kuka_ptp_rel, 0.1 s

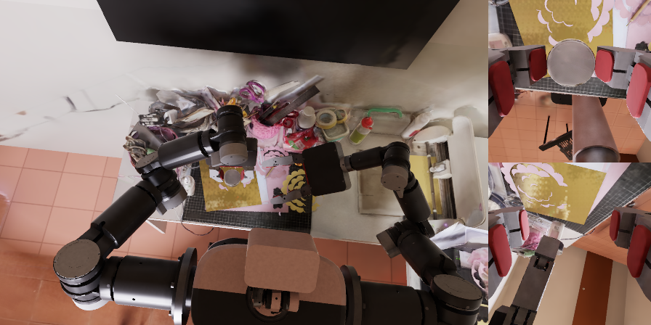R joints -57 91 -128 106 57 -93 -52, 350 -11 145, -8 73 -68, -93 -31 -22, 106. L joints -155 -115 147 -69 -51 118 -83, 353 120 146, -5 0 -100, 5 -100 -1, 49. Camera 6 58 1296, 33 2 -94, 11 -99 1

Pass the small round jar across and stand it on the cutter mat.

R: PTP_REL {A1 -1.22, A2 1.18, A3 -0.99, A4 -0.67, A5 -0.99, A6 3.44, A7 4.15}
L: GRIP(48.9)
